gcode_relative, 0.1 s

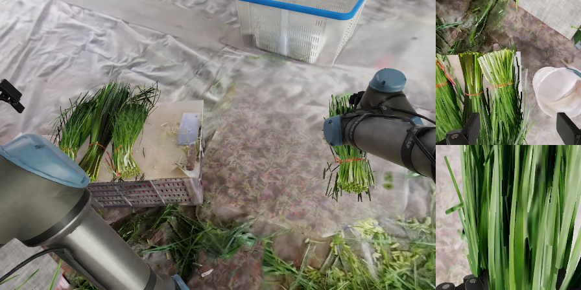R 534 -428 243, 9 -1 -100, -35 -94 -3, 69. L 625 608 555, 0 1 -100, 16 99 1, 87. Camera 16 8 1046, 60 2 -80, -11 -99 -11

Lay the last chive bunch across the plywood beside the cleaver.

T1 G91 G1 X6.7 Y23.4 Z10.3 A0.0 B0.0 C0.4 S29.1
T2 G91 G1 X0.0 Y0.0 Z0.0 A0.0 B0.0 C0.0 S87.6
